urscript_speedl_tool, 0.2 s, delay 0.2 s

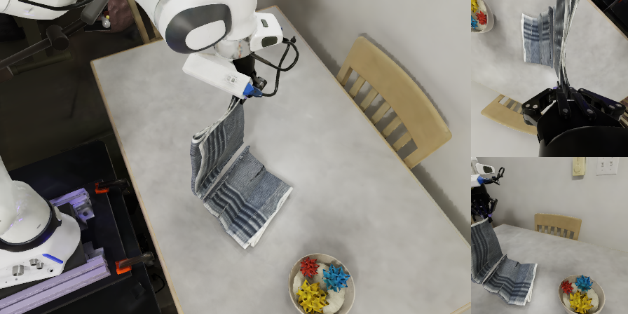R 11 652 566, 7 100 5, -84 3 54, 10. Camera 931, 0 85 52, 100 0 0

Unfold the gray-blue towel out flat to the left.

speedl(in_tool([-0.015, 0.169, 0.125, 0.13, 0.00, -0.01]), a=5)
rq_move(255)
